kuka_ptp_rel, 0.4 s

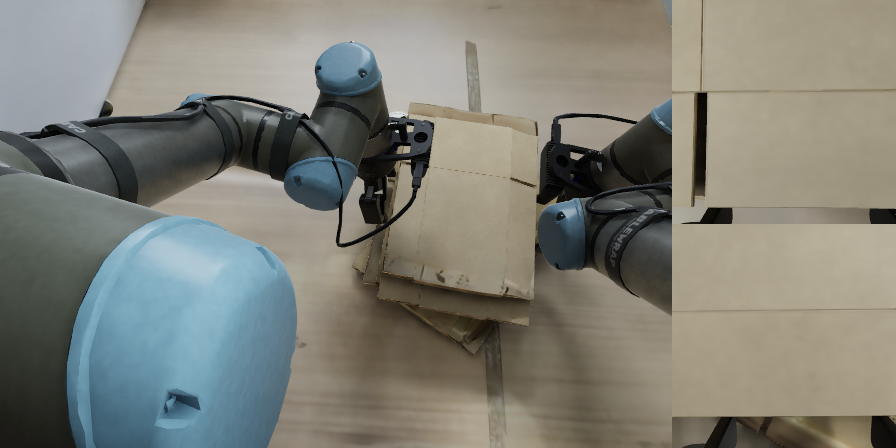R joints -74 -104 -124 -38 102 -69, 484 -245 49, 2 25 -97, 100 -8 0, 87. L joints -101 -112 -111 -44 77 83, 506 10 50, -2 -25 -97, -100 7 0, 88. Camera 91 37 796, 43 6 -90, 12 -99 -1

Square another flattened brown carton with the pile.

R: PTP_REL {A1 0.56, A2 0.53, A3 -0.80, A4 0.40, A5 -0.14, A6 1.83}
R: GRIP(87.6)
L: PTP_REL {A1 0.36, A2 -0.17, A3 0.56, A4 -1.13, A5 -0.12, A6 1.62}
